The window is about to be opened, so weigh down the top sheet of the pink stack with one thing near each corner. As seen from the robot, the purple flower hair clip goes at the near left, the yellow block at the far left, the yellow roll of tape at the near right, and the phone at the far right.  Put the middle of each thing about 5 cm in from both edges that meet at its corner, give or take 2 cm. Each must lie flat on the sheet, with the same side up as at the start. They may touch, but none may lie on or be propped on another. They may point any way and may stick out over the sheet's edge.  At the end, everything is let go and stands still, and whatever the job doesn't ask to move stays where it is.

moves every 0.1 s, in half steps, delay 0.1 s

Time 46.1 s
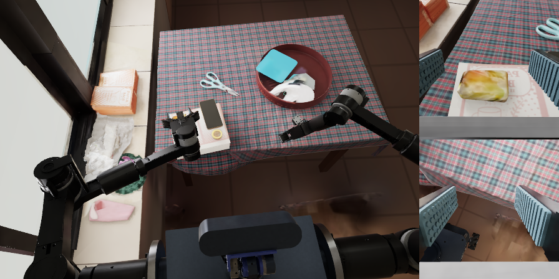C563 R569764388485594531590500543059 L459771420478556580596500527082

L498470500506500503500
L498472500506500503500
L500482500
L500494500
hold
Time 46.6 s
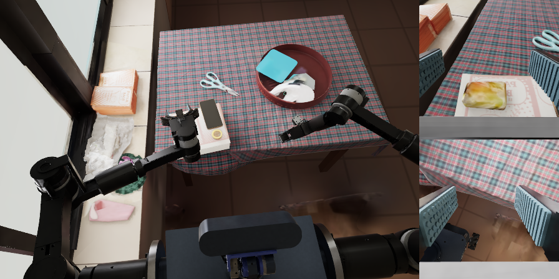C563 R569764388485594531590500543059 L459766420477552582596500527082

hold
hold
L483510490498494498500
L438534461495476493500
L383558423489454489500
L347574383485440486500
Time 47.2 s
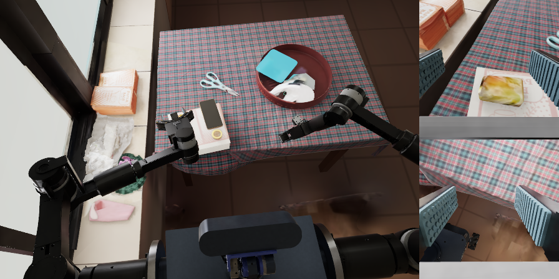C563 R569764388485594531590500543059 L446772412465557575589496545082

L334572354485432490500
L336560336486430495500
L360542340490438501500
L393522368493452505500
L438510417496472504500
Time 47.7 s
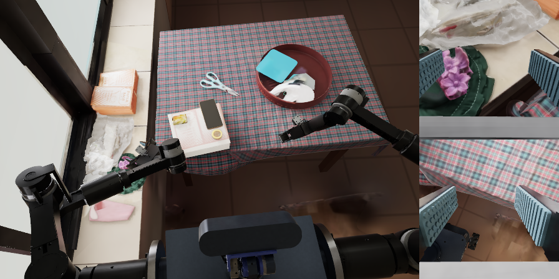C563 R569764388485594531590500543059 L407786372434564539549499587082

L475502467498490502500
L494500495
hold
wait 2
L493502505500498500500
L485504512
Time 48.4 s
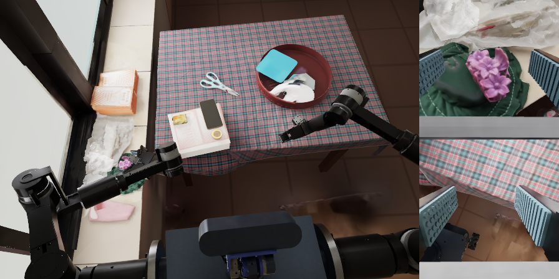C563 R569764388485594531590500543059 L404786369431564535545500589082

L484508514500498500500
L485510512500496500500
L491516507
L498520502
L502522500
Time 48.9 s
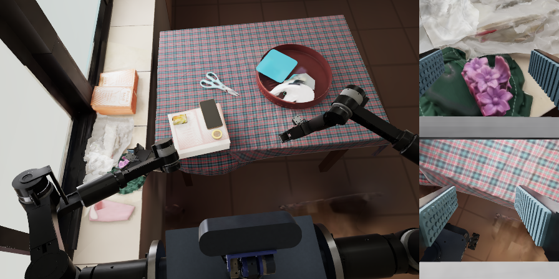C563 R569764388485594531590500543059 L400790371431564533543500590082

L502524500
L500524500
L500524500
L500514500
L500508500
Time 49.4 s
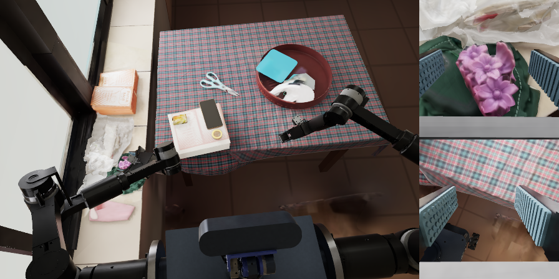C563 R569764388485594531590500543059 L401795371431564533543500590082

L500508500
L500506500500500500495
L502502500500500500495
L502500500500500500495
L500500500500500500493
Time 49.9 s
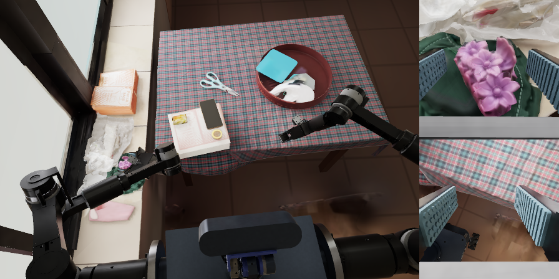C563 R569764388485594531590500543059 L401796371431564533543500590076

L500500500500500500493
L500500500500500500493
L500500500500500500493
L500500500500500500493
L500500500500500500495
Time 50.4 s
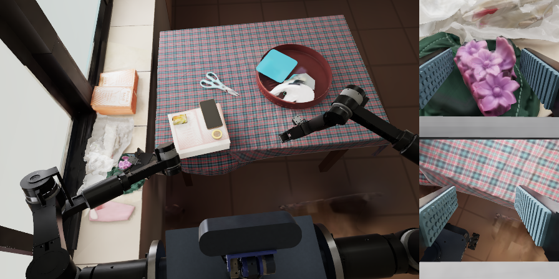C563 R569764388485594531590500543059 L401796371431564533543500590064

L500500500500500500493
L500500500500500500495
L500500500500500500495
L500488500500500500507
L500476500
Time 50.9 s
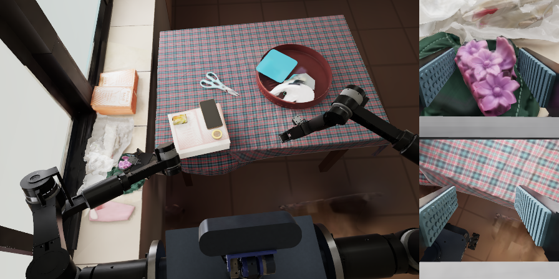C563 R569764388485594531590500543059 L401796371431564533543500590063

L498472500
L498472500
L498472500
L498472500
L500482500
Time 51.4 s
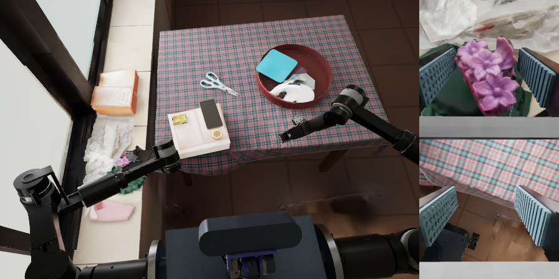C563 R569764388485594531590500543059 L401788371431564534544500590063

L500494500
hold
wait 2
L515498510500504498500
L557492534498514498500
L610482562498526498500
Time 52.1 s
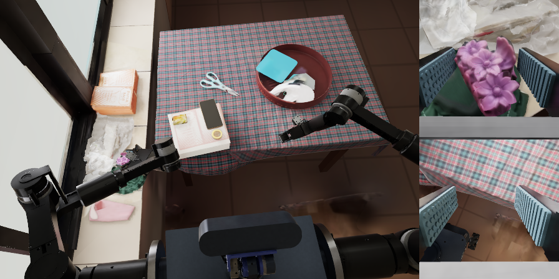C563 R569764388485594531590500543059 L405786374432565536547501588063

L657472575500536498500
L683462574500542498500
L694454565502542498500
L682450549504538500500
L644458529502532502500
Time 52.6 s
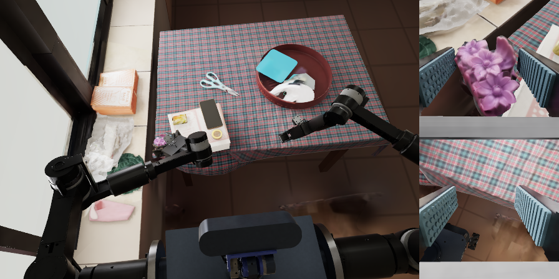C563 R569764388485594531590500543059 L451777392450565557575500566063

L591474516502520500500
L536488506502506500500
L506496501
hold
hold
